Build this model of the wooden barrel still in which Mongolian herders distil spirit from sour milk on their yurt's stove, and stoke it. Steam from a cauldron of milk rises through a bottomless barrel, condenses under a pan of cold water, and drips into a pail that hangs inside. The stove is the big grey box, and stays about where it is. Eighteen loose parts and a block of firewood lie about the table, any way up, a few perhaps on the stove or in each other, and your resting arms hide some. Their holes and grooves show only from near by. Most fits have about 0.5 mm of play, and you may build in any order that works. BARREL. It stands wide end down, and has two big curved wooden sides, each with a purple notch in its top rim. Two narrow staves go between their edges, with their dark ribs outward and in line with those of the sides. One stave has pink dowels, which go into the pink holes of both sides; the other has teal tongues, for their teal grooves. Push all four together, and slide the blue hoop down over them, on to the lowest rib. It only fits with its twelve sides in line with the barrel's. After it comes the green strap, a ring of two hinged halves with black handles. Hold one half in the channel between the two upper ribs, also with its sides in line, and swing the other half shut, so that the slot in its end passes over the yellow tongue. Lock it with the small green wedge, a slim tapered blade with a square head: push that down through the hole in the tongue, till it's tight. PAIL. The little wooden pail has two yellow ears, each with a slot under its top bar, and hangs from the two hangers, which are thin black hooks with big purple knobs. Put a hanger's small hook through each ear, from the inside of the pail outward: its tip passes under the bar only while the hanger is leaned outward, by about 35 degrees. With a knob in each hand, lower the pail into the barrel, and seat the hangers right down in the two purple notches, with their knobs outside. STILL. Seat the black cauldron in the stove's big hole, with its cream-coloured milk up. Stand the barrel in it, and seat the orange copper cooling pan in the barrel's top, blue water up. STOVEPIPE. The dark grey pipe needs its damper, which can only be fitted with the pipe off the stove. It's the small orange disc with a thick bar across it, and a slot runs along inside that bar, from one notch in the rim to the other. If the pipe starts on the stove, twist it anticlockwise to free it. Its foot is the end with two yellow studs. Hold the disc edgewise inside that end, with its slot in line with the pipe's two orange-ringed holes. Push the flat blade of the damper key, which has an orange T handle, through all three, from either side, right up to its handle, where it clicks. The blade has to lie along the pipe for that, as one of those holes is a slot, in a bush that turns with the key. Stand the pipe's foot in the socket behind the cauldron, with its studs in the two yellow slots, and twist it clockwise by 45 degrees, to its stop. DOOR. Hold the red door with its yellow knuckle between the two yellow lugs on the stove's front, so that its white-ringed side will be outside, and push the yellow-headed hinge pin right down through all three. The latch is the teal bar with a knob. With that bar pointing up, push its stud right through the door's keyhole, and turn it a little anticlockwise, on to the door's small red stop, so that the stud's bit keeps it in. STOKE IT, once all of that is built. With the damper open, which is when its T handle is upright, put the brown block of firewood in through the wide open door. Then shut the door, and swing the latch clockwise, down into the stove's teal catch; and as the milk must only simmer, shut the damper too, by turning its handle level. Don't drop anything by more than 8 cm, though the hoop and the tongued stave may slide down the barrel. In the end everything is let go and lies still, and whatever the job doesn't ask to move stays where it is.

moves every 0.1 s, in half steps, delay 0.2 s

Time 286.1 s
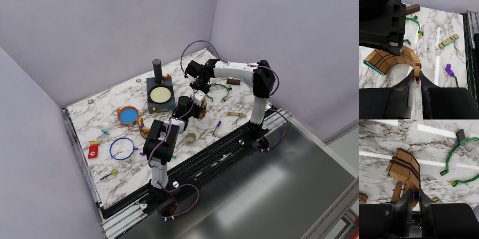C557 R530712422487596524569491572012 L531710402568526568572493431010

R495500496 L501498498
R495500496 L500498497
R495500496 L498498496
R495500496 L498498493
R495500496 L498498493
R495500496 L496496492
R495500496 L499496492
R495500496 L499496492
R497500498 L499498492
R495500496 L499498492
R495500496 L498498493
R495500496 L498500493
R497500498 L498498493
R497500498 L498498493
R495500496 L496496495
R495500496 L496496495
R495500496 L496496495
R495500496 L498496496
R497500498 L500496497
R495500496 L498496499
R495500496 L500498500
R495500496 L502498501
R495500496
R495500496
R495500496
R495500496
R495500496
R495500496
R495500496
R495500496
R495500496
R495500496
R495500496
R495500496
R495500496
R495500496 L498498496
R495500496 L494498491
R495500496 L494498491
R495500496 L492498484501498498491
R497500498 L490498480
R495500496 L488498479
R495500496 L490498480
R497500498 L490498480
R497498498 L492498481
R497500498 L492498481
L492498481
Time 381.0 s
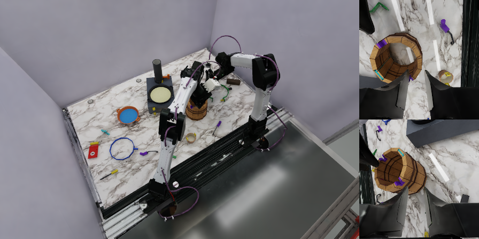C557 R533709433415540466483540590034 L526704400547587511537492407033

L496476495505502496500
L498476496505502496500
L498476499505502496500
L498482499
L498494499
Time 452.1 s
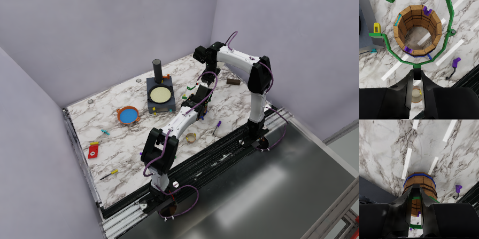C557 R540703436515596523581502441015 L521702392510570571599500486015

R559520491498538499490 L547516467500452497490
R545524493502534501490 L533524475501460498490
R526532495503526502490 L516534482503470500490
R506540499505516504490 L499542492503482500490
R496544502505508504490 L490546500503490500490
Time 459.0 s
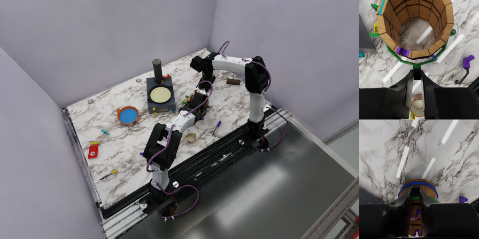C557 R537718435513597522587500451015 L520717394516571568597500477015

R484502501499486502490 L497502508500508500490
R484504501499486502490 L497502508500508500490
R484502501499486502490 L498502509500508500490
R486502502499488502490 L500502507502506501490
R489502502499488502490 L500502507
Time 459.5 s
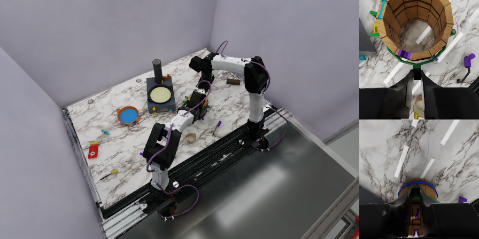C557 R536718435512597523589499454015 L519717395519571567596500473015

R490502503499490502490 L501502506
R492502501499490502490 L501502506
R492502501499490502490 L501502506
R493502502499492502490 L501502506
R494502501499494502490 L502502504
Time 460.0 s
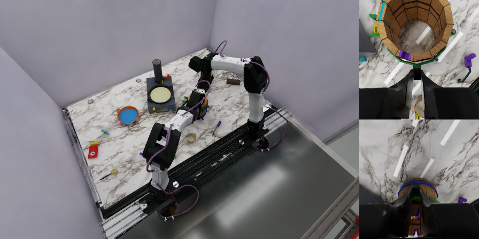C557 R535718435512597523590499456015 L519717395520571567596500472015

R497504500
hold
hold
hold
hold
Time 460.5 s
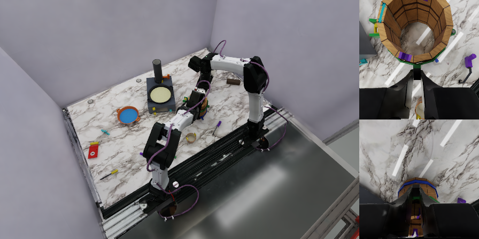C557 R534718435511597524591500459015 L519717396520571568596500471015

R502502497
R501502496
R501502496
hold
R498502499499500502490 L497502500498500499490
R497502498499498502490 L496502502498504499490
R494502495499496502490 L498502503
R492502494499494502490 L496502505498506499490
R492500497499492502490 L496500505498506499490
R491500496500492500490 L496502505498506499490
R491500496500492500490 L496502502498506499490
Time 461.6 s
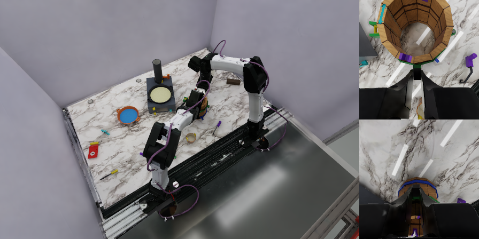C557 R534718435510597524592500460015 L519717396521571567595501469015

R490500493500490500490 L496502502
R489500494500490500490 L496502502498506499490
R491500496500490500490 L498502503
R491500496500490500490 L496502505498506499490
R489500494498488499490 L496502505498508499490
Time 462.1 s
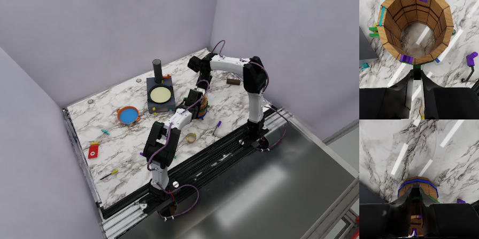C557 R533718435509597524593500463015 L518717397524571566594501465015

R489500494498488499490 L496502505498506499490
R489500494498488499490 L498502503
R490500493498490499490
R492500494500492500490
R492500494500492500490
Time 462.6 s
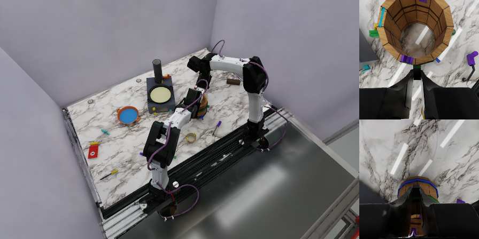C557 R532718435509597524593500464015 L518717398525571566593501463015

R492500494500492500490
R492500494498492499490
R494500495498492499490
R495500494498494499490
R496502492
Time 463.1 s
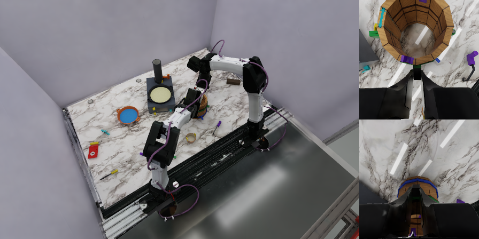C557 R532718435509597524594500465015 L518717398526571565593500463015

R498500493
R498500493
R498500493
R496500495
R496502495
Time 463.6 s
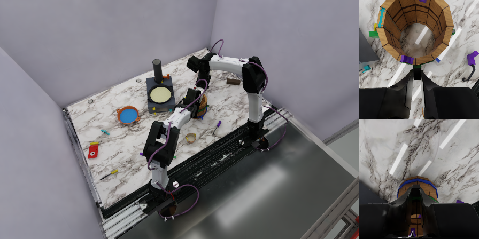C557 R532718436509596525594500467015 L517717398526571565593500463015

R496500495
R496502495
R498500496
R498500496
R498500496
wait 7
R498500499
L500500500
R498502499500500500515 L499500502500500500515
R498500499500500500515 L499500502500500500515
R500500500500502500513 L499500502501498498513
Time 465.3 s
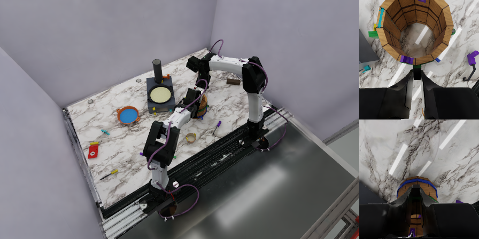C557 R532718435509596525595499468015 L517717398526571565593501462015

R511496518506510499500 L493496502501492498500
R520494527506514499500 L490494503501488498500
R517494525506512499500 L490494503500488497500
R516494522506512499500 L490494503501490498500
R510488517507510500500 L491488496500490497500
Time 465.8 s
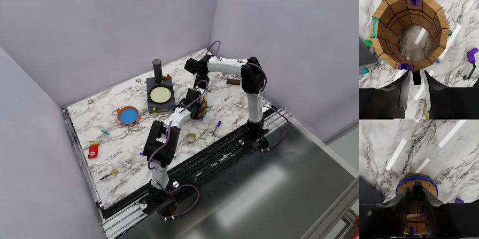C557 R529719432507597522596499474028 L518718398529572564591501458028

R504484511507508500500 L488482489501492498500
R501478506506504499500 L485474479500494500500
R501472506506502499500 L483466472
R498466503507502500500 L479458457
R498466503507502500500 L475462449
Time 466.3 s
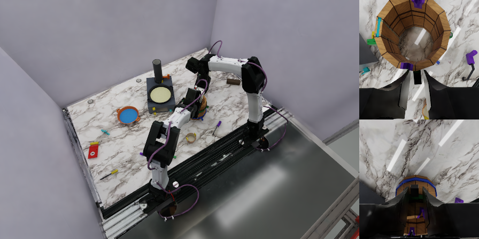C557 R531719433508597521595498470028 L518716398528570565592500461028

R499468502507502500500 L475474444493498502500
R499472504507502500500 L479494452490498503500
R498468503507502500500 L483514460489498504500
R499462502507500500500 L485524466486498505500
R497460500509500502500 L485526469486498505500
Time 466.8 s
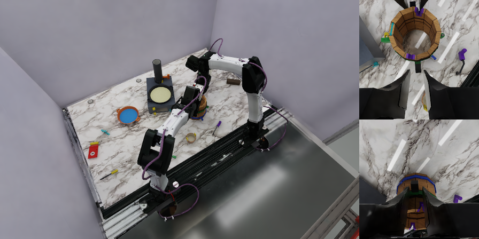C557 R531716433509597521595498469028 L516706395529567569592500461028

R497462498509500502500 L487520473489498504500
R498462496507500500500 L489518474490498503500
R495458496509500502500 L489516477492498504500
R492456497509498502500 L492508484
R494464495509498502500 L496500492
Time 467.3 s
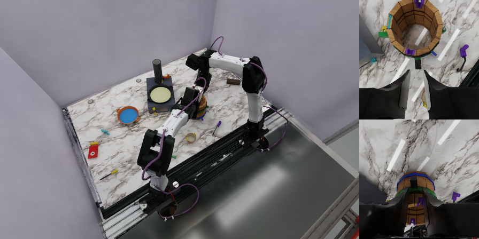C557 R531713433510597520595497468028 L515708392527570566592500462028

R495470496509498502500
R497476498509498502500
R496476499509500502500
R494476501509500502500
R494476501509498502500
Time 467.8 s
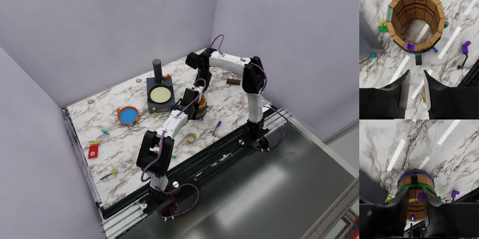C557 R531710432510597520595497468028 L514709390526571565593500462028

R494480501508498503500
R499484502506500502500
R500488503
R500494503
hold
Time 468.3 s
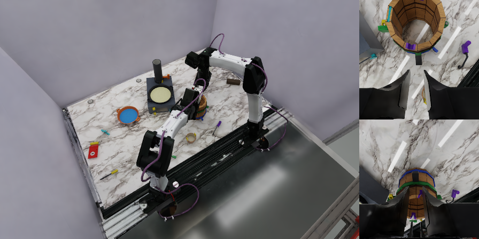C557 R530708432509597523595498468028 L514709390526571565593500462028

hold
hold
R486482502503496510500 L478490486501492498500
R474464505508494519500 L455482467501482498500
R461446509513492527500 L436472452501472498500
R464448505511492526500 L440466463503474500500
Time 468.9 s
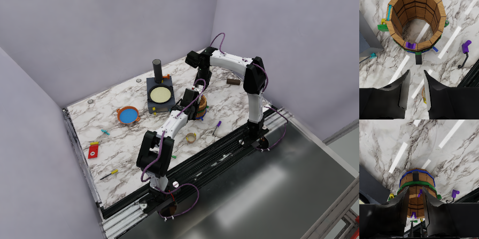C557 R530707432509597525595500468028 L513709389525572565593500463028

R451454496509484524500 L439468462500472500500
R443466483507476520500 L433482456496470502500
R431470472506468519500 L423488443492466501500
R439476475504472518500 L433490453493470502500
R443478473502470514500 L433486453493470502500
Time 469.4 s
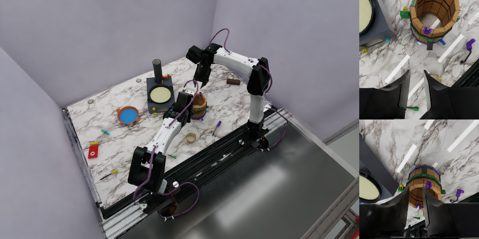C557 R525698432498595532596511473028 L503702381516569570598500478028

R447484468502468511500 L433488450493470502500
R443488460501462508500 L422490440490466503500
R450496463500468507500 L435492450493472502500
R451502461499466504500 L435490450493472502500
R451508461498466503500 L432494447490470503500
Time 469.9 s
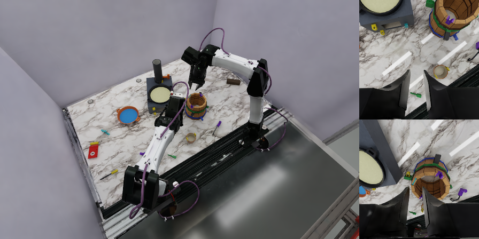C557 R517694425489594533598516489028 L491697373504569572600499496028

R447510453499462502500 L422492440489466502500
R451514461497468500500 L435494450490472503500
R454522458497466498500 L438492446490472503500
R455528457495466496500 L435492444489472502500
R454532448495462494500 L424488438489466502500
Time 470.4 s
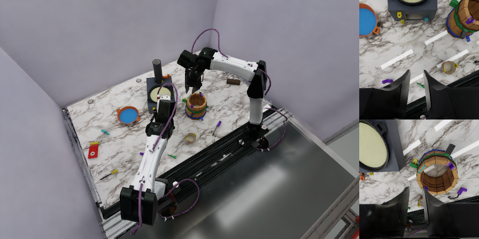C557 R511692417482593533598516507028 L479692364492569572599499513028

R459530455495468494500 L438486449492472501500
R462530454495468494500 L441482449493474502500
R466530452496466492500 L440476450494474501500
R465532444496462492500 L427468444494468501500
R469530452496468492500 L443468455497474500500
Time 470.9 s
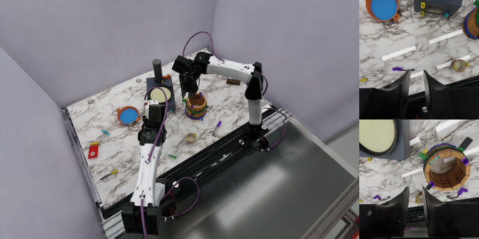C557 R506693409479593530596514523028 L468690355479571567595499530028

R471532449496466492500 L448464456497478500500
R473532450497466490500 L446466455497478500500
R470534440496462489500 L432462447496472499500
R473532450496468489500 L449464457497482500500
R475534449496468489500 L454464458497486500500
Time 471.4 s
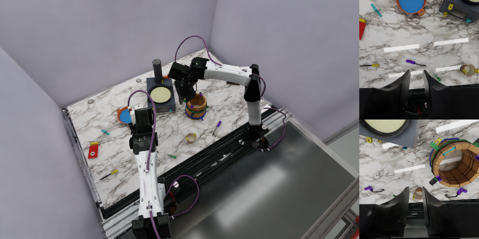C557 R502694401477593528592511538028 L457687346467572562588499547028

R479534447496468489500 L453468455494486501500
R479534437497464490500 L441464449496480499500
R479534445497468490500 L453466460497486500500
R480536443497466490500 L456466462497488500500
R478540442497466490500 L454466461496490499500
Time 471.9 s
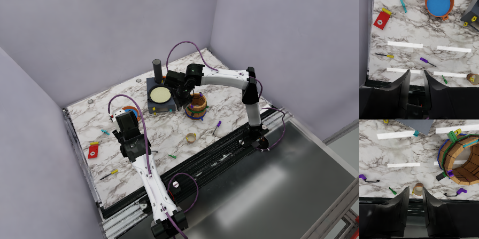C557 R499695389475594525583507555028 L442681335454572552574499567028

R477542433497462490500 L442462454496484499500
R478538442497468490500 L452466464497488500500
R473544435496466492500 L477480488
R470548430496464492500 L496492505497512498500
R470554420497462490500 L503490510497512498500
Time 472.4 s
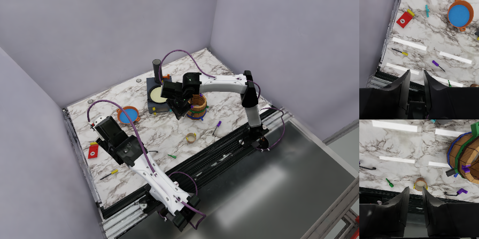C557 R497698379475594522572503569028 L432675326444571544561500579028

R465560409496460492500 L503488510498510499500
R464566408495462494500 L500488507498508499500
R461568411495466494500 L500488507500508500500
R464556434495474496500 L500490507500506500500
R462562434494476498500 L499494504
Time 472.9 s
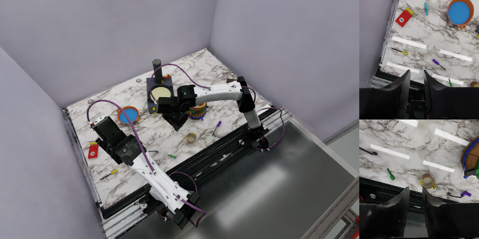C557 R494704364476595518558499582028 L432675326447572545564500577028

R466566432494478498500
R462572427493478500500
R466568432491480498500
R471566439491482498500
R474558448493484500500
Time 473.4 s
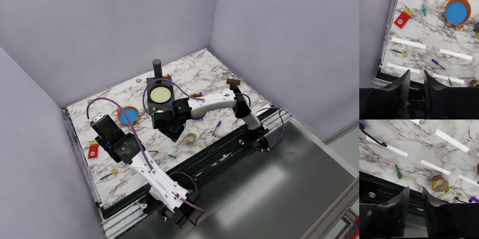C557 R491712353476596516547497588028 L432674327448572546566500575028

R475554454493486500500
R476552455493486500500
R480550460493488500500
R481546466493488500500
R483542470493490500500
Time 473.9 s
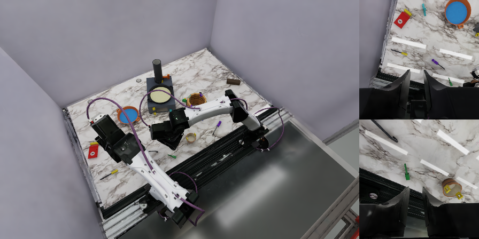C557 R489718345476596514542498591028 L432674327448572546566500575028

R485544469492490497500
R487546470494490495500
R487546468492490497500
R487540473494490498500
R489536477494492498500
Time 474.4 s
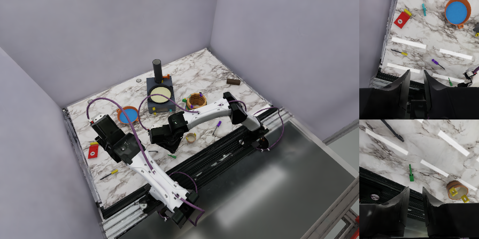C557 R488720342475596513540498592028 L432674327448572546566500575028

R490534483494492498500
R491534486494494498500
R491534486494494498500
R492534487494494495500
R494532488495494496500
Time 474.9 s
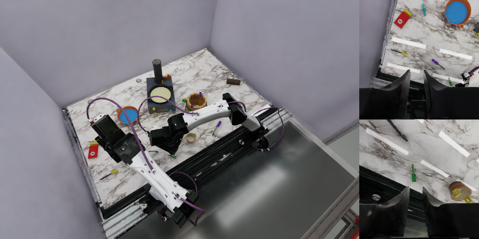C557 R487721341474596512539499592028 L432674327448572546566500575028

R499526492496494495500
R498510496
hold
R500496500
R500496503
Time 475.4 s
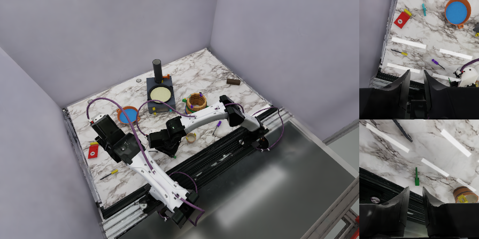C557 R486726339476597509536500593028 L432674327448572546566500575028

R500496503
R500496503
R500496503
R500496503
R500496503
R500496503
R500496503
R498506503
R495516506500502500500
R494526508
R490536510500504500500
R491542508
R494550508
R498552509
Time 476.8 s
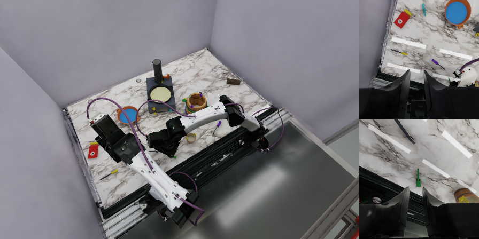C557 R485726339474596508536502593028 L432674327448572546566500575028

R499550512
R500542513
R499540512
R499542512
R502542511
